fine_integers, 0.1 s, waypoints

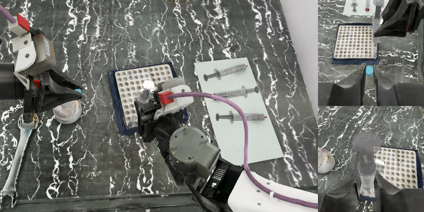R 276 -28 160, 89 43 -17, 43 -90 -4, 21. L 256 100 230, 27 -92 -28, -96 -28 -1, 14. Camera 23 15 703, 41 -13 -90, 1 -99 14
27574,-2757,16027,-21379,-4522,-17924,2107,25638,9982,23029,16454,-12471,12425,1377

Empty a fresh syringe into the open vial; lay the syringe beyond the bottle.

27425,-2073,16891,-20526,-3862,-18420,0,25645,9974,23006,16472,-12426,12357,0
